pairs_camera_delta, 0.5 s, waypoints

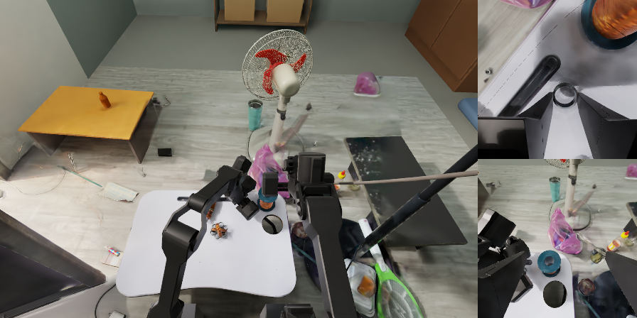R 153 54 717, -3 -20 98, 100 0 3, 86. L 4 177 955, 16 51 84, 64 59 -48, 22. Camera 878, 1 -63 -77

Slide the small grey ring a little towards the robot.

L: position x=+2 y=+7 z=-5 rotation rx=+0.3 ry=-0.2 rz=-0.2 grip=-22
